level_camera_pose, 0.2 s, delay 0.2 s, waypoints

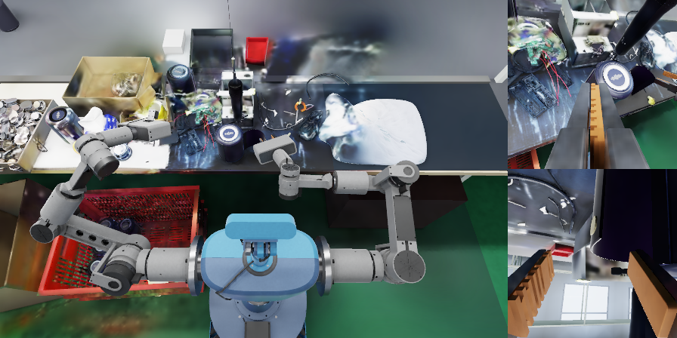R 46 986 657, -21 59 78, -95 8 -31, 42. L -282 810 603, 49 58 65, 87 -35 -35, 0. Camera 1145, 0 88 47, 100 1 0
R512746414479559578405508469042 L430703401549558565587465465000

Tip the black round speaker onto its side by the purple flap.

R510756419480557579403500475041 L429703401549558565587465465000
